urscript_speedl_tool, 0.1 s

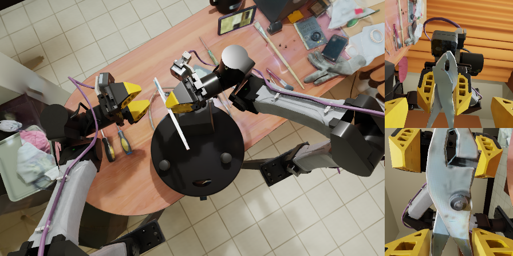R -54 503 150, -89 1 -46, 1 100 0, 33. L -131 500 172, 88 0 47, -6 -99 12, 72. Camera 775, 0 98 18, 100 0 0

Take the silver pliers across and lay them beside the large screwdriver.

speedl(in_tool([0.000, 0.000, 0.000, 0.00, 0.00, 0.00]), a=5) # right
rq_move(255) # right
speedl(in_tool([0.008, -0.001, 0.073, 0.03, -0.12, 0.00]), a=5) # left
rq_move(55) # left
